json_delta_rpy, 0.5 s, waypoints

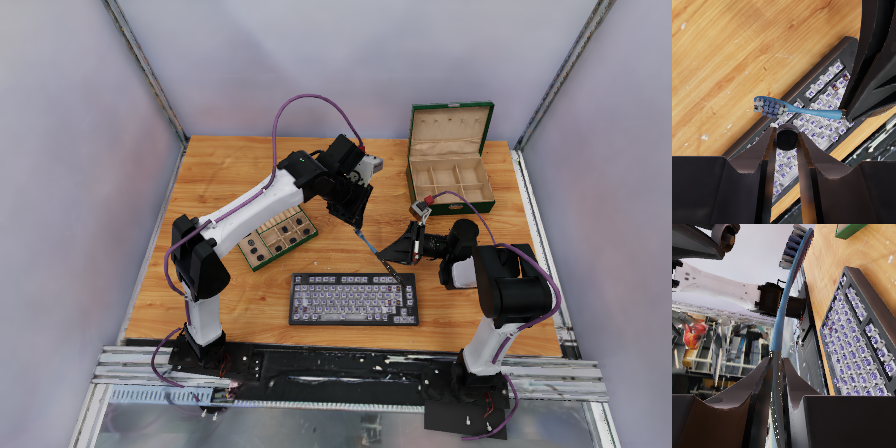R 260 -90 143, 4 100 0, 26 -1 -96, 9. L 309 -21 201, 25 -48 -84, -55 -79 29, 15. Camera -146 -47 954, 50 9 -86, 13 -99 -3

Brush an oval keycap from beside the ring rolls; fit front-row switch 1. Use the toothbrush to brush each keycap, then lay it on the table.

{"right": {"position": {"x": 4.5, "y": 0.4, "z": 6.6}, "rotation": {"roll": 0.5, "pitch": -3.6, "yaw": -1.0}, "grip": 0.00}, "left": {"position": {"x": -0.4, "y": -0.7, "z": -1.0}, "rotation": {"roll": 0.0, "pitch": 0.1, "yaw": -0.2}, "grip": 0.00}}
